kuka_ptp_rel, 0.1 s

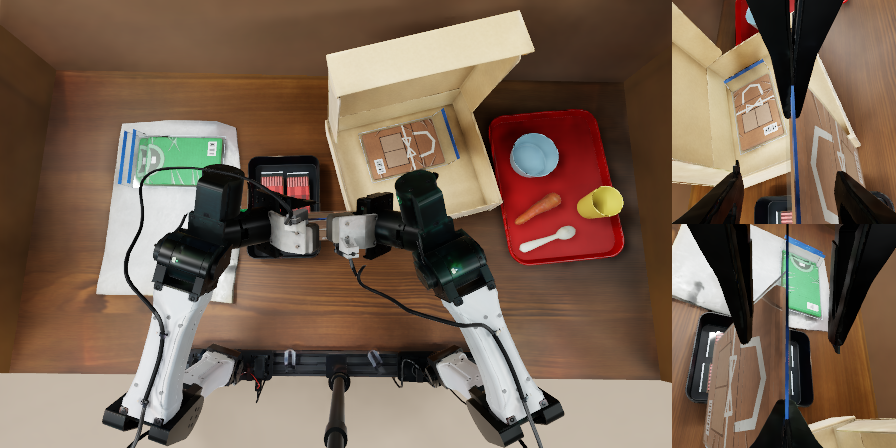R joints 25 85 96 -56 -34 -63, 297 -5 361, 28 77 -58, 90 1 44, 1. L joints -15 83 98 -65 40 72, 298 49 364, 29 -75 -59, -90 0 -44, 45. Camera 154 0 1056, 18 0 -98, 1 -100 0

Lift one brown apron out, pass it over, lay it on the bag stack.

R: GRIP(0.0)
L: PTP_REL {A1 -0.03, A2 -0.11, A3 -0.06, A4 -0.04, A5 -0.02, A6 -0.04}
L: GRIP(45.6)
